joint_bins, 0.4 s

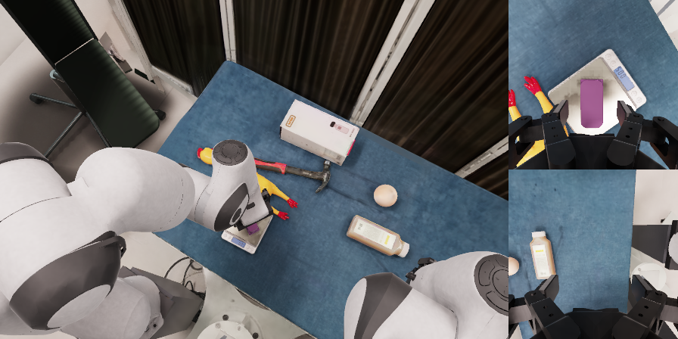R joints 1 -40 0 -154 -1 113 45, 329 -245 310, -2 -2 -100, -100 -4 2, 85. L joints 15 3 -33 -159 -25 157 81, 344 122 66, -10 -17 -98, -87 50 0, 58. Camera 161 -19 1092, 28 18 -94, 55 -84 0

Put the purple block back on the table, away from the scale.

128 128 128 128 128 128 128 255 127 138 129 128 133 138 125 162
